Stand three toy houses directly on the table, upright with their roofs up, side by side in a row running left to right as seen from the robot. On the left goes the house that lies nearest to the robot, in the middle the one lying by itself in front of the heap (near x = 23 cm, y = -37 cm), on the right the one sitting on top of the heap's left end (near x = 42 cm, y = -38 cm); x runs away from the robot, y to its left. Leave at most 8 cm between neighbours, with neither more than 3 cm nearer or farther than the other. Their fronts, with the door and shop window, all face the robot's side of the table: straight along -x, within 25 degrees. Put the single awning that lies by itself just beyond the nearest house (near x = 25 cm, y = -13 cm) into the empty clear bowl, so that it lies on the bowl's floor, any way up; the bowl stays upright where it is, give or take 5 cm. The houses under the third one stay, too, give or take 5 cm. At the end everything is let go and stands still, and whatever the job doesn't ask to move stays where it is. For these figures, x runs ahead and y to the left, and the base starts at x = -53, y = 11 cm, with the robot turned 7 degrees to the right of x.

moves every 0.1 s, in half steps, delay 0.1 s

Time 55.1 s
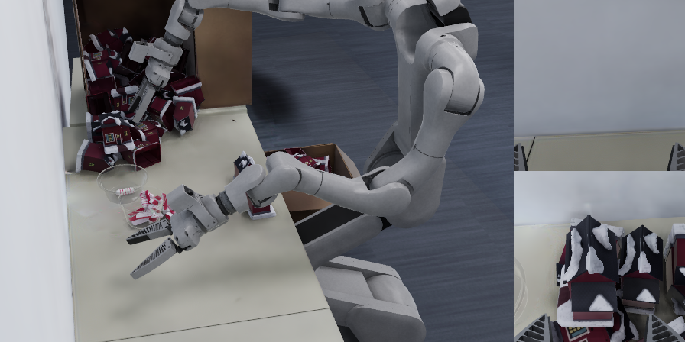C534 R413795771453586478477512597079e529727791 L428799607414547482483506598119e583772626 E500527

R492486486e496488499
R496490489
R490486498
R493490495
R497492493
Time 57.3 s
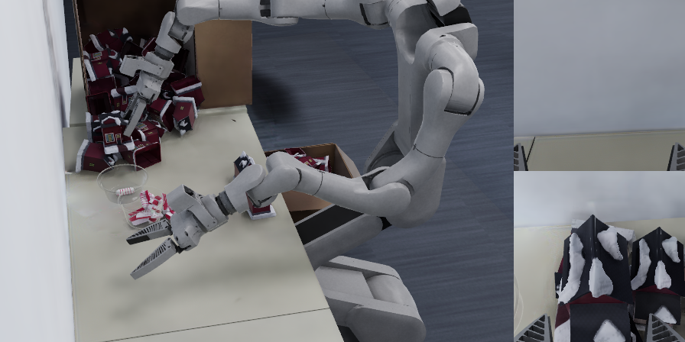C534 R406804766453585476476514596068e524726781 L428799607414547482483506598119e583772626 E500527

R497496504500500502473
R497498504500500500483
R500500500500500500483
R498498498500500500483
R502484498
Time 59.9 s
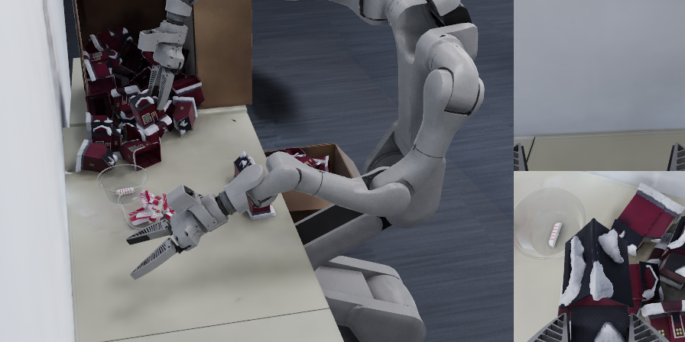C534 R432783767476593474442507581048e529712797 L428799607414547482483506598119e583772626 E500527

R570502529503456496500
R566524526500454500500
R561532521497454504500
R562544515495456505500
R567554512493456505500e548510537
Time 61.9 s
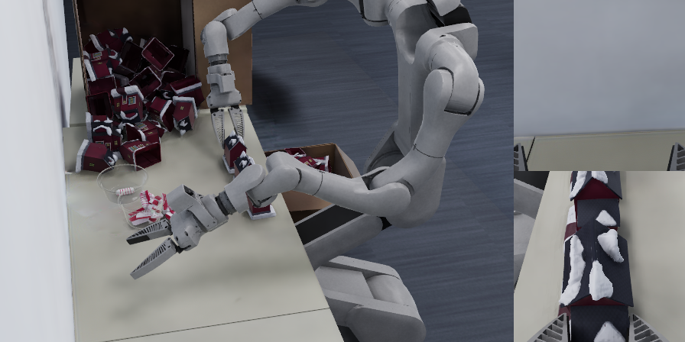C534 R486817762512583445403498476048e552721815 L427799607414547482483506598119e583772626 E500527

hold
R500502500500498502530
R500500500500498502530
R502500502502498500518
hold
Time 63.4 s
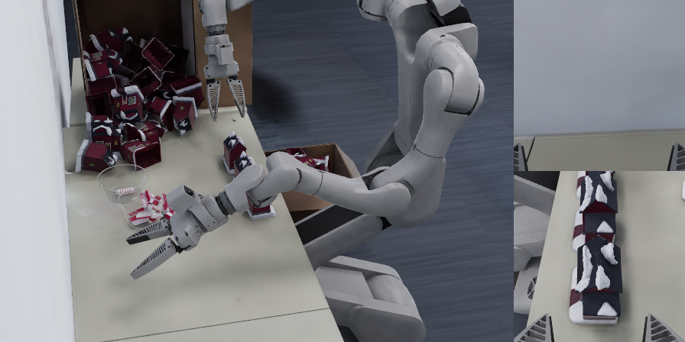C534 R483797770510588454403497474076e556712818 L427799607414547482483506598119e583772626 E500527

hold
hold
hold
hold
hold
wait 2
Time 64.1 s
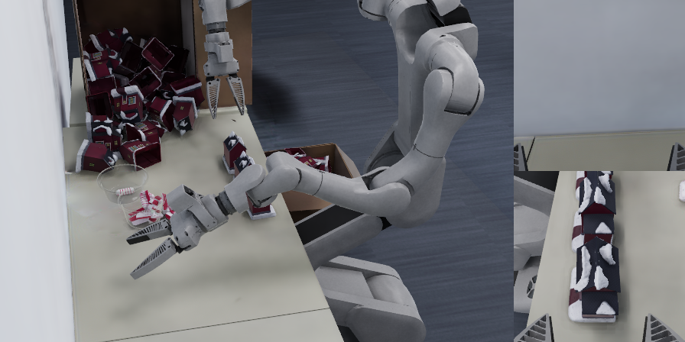C534 R483796770510588454403497475076e556711819 L427799607414547482483506598119e583772626 E500527

hold
hold
hold
hold
hold
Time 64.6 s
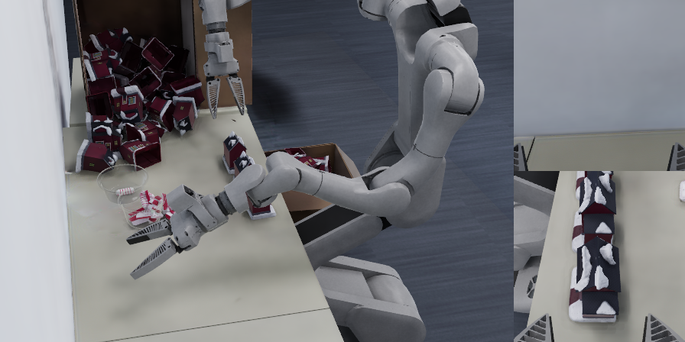C534 R483796770510588454403497474076e556711819 L427799607414547482483506598119e583772626 E500527

hold
hold
hold
hold
hold
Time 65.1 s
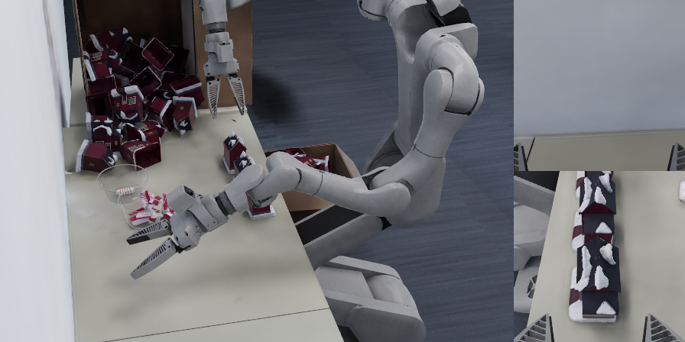C534 R483796770510588454403497474076e556711819 L427799607414547482483506598119e583772626 E500527

done
